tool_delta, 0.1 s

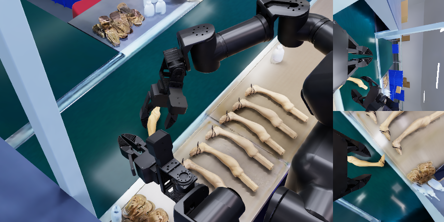R -43 942 727, -25 95 -19, -95 -28 -16, 62. L -118 806 571, -65 22 72, 75 3 67, 5. Camera 1025, -1 77 64, 100 1 0

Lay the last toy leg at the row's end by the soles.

R500499503500500500497 L500500500500500500499
